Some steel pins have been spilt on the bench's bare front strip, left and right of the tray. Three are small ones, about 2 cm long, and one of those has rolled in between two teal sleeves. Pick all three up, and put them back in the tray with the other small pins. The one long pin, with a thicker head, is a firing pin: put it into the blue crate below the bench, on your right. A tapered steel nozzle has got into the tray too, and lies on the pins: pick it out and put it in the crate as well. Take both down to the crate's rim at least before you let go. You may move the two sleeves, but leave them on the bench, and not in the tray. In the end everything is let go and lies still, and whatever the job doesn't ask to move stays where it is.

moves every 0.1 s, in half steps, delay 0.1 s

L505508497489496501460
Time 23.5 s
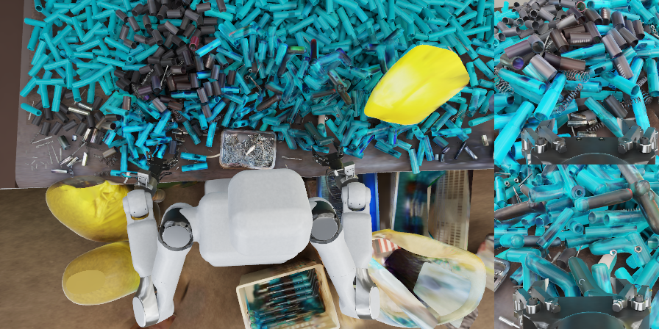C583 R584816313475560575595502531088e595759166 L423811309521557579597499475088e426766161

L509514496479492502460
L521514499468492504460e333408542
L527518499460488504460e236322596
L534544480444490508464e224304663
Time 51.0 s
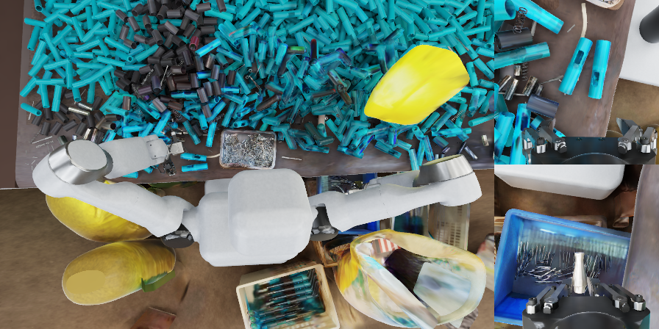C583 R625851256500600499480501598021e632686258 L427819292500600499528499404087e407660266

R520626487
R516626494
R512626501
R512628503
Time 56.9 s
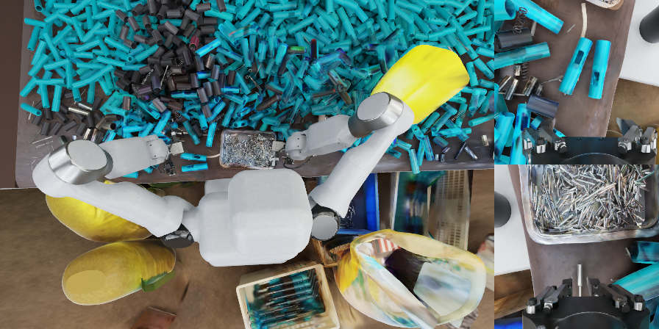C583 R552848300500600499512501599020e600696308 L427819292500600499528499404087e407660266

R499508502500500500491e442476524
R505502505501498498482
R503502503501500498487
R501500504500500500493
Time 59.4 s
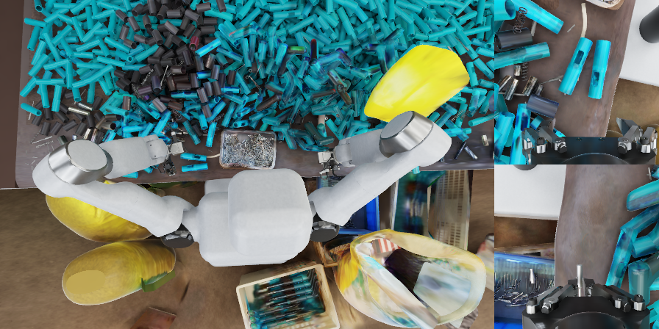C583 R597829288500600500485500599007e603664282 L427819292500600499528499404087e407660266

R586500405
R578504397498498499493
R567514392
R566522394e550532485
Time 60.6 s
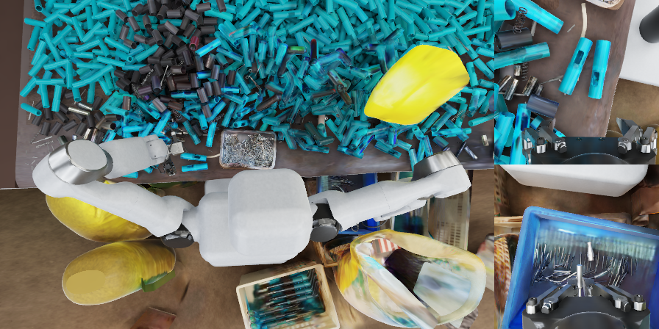C583 R627863242499600498481501598007e637700262 L427819292500600499528499404087e407660266

R512626503
R511624505
R512624508
R512624509
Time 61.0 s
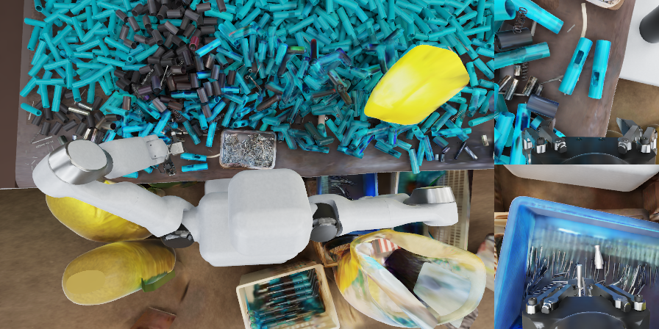C583 R627892241499600498480502598007e643728239 L427819292500600499528499404087e407660266

R511624511
R512626509e459634414
R512594508e462600442
R515564504
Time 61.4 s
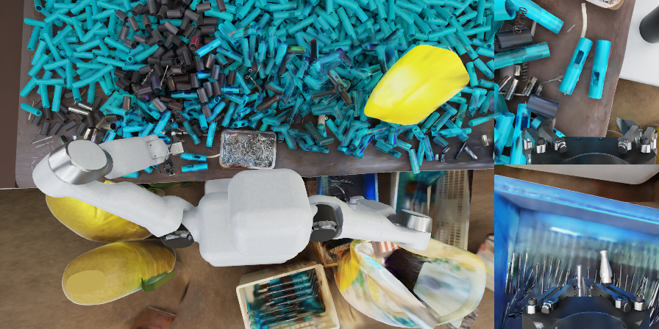C583 R627915242499600499481501598007e639750223 L427819292500600499528499404087e407660266

R515530506501500496514
R506510502501500498513
R504500499500500500511
hold
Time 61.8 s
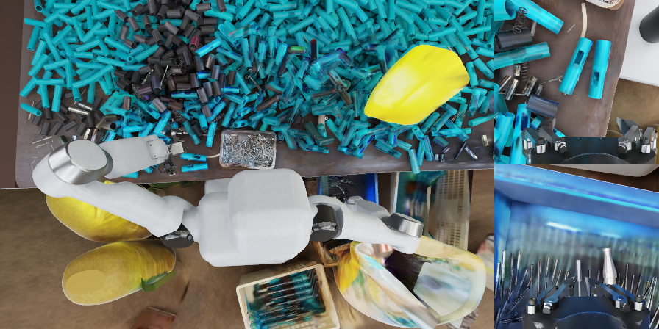C583 R628919242500600499481501598018e637756220 L427819292500600499528499404087e407660266

hold
hold
hold
hold
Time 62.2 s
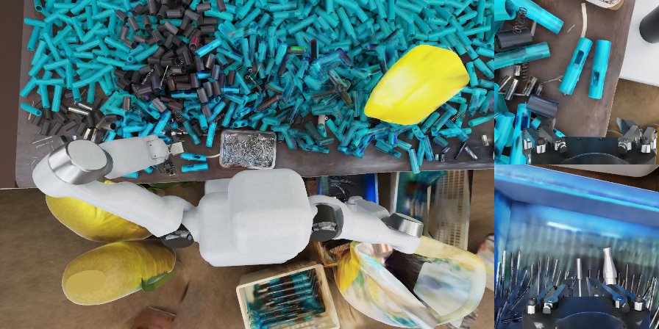C583 R628919242500600499481501598019e637756220 L427819292500600499528499404087e407660266

hold
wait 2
R500476500500500500540
R500452500500500500540
R498422501500498500540
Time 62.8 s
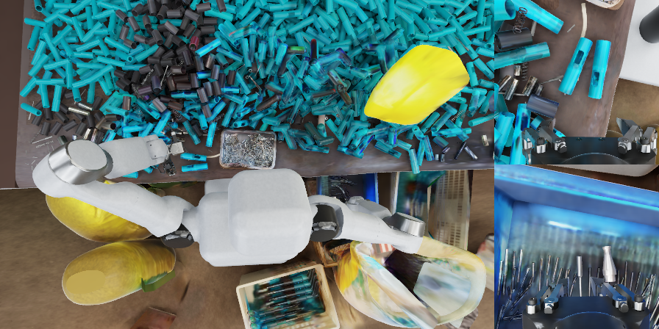C583 R630914243501600499481501598050e639750223 L427819292500600499528499404087e407660266

R490404499500498500538
R490394499500498500526
R485394496499498502514
R486394492
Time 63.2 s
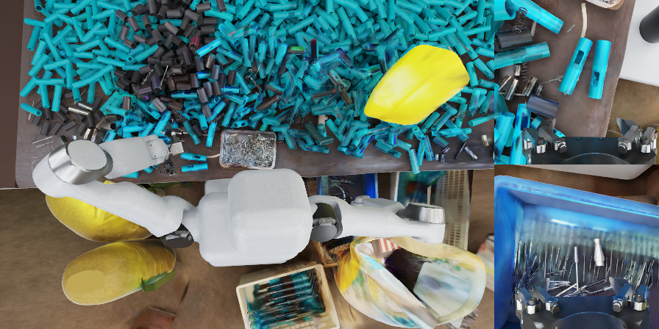C583 R630893244502600500481500598087e643730236 L427819292500600499528499404087e407660266

R486396490
R487422486
R489446487
R492476490
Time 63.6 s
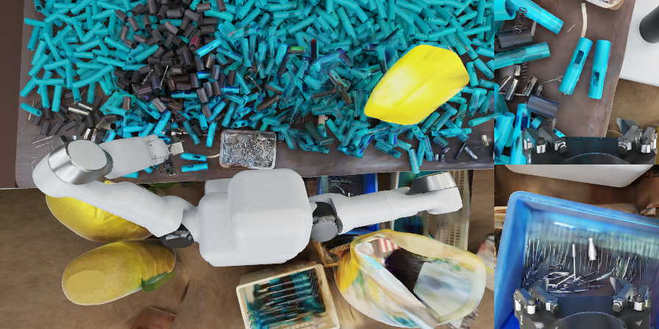C583 R629877243501600500481500598087e642714254 L427819292500600499528499404087e407660266

R495494495e495496517
R495500496e497502510
R497500497
R495500496
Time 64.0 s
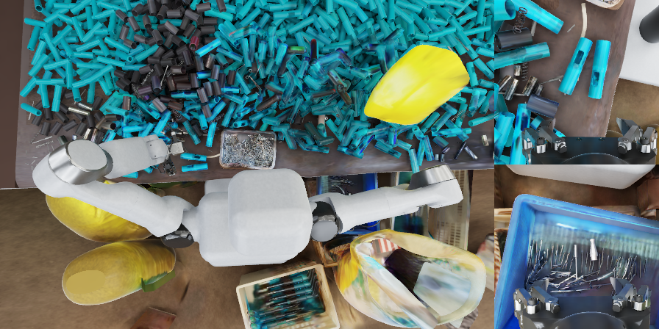C583 R629876243501600500480501598087e641712258 L427819292500600499528499404087e407660266

R496500499
hold
hold
hold
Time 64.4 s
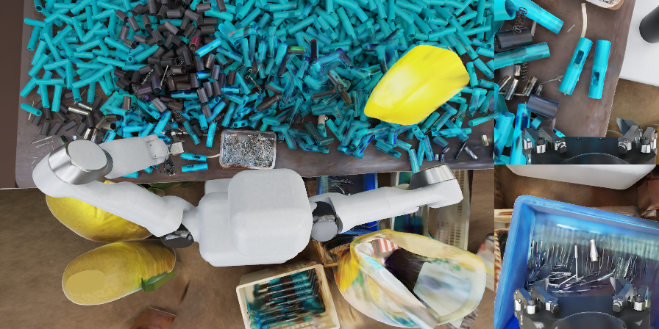C583 R629876243501600499480501598087e641712258 L427819292500600499528499404087e407660266

hold
hold
hold
hold
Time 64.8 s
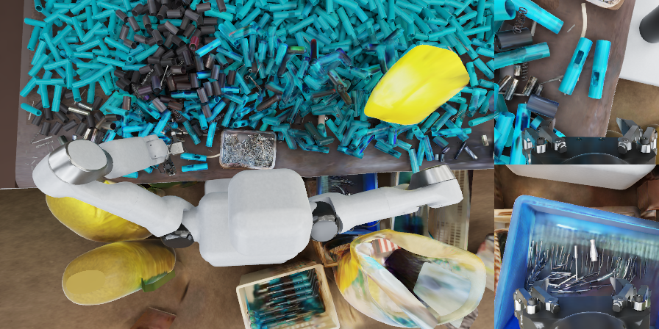C583 R629876243501600499480501598087e641712258 L427819292500600499528499404087e407660266

hold
hold
hold
hold
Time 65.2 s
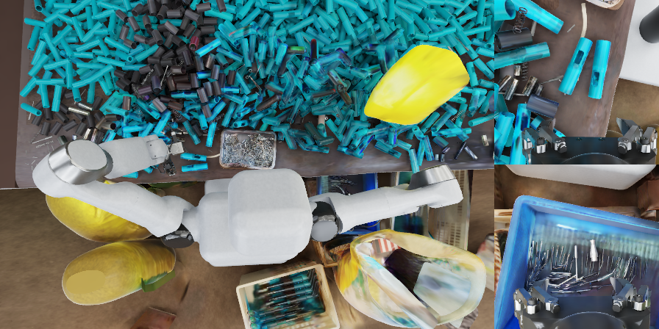C583 R629876243501600499480501598087e641712258 L427819292500600499528499404087e407660266

hold
hold
hold
hold
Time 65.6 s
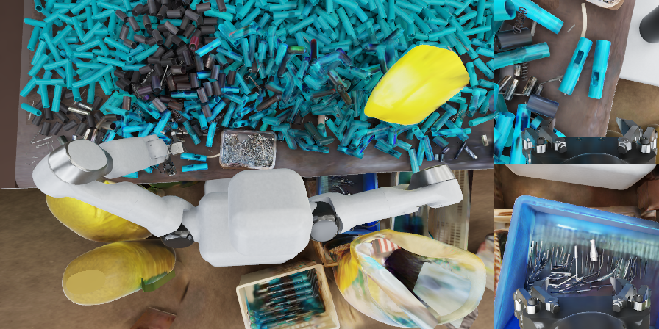C583 R629876243501600499480501598087e641712258 L427819292500600499528499404087e407660266

done
